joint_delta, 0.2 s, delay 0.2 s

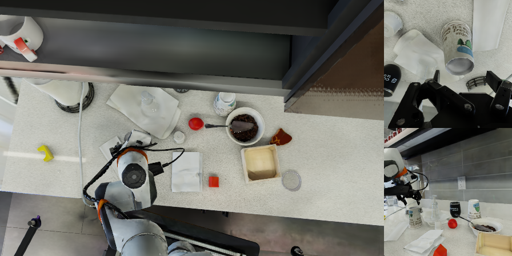R joints 30 -18 12 -162 17 174 -13, 379 296 150, 38 30 -87, -61 79 0, 88. Camera 232 20 1462, 19 5 -98, 27 -96 0

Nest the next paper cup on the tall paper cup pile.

R505520495499506520492500
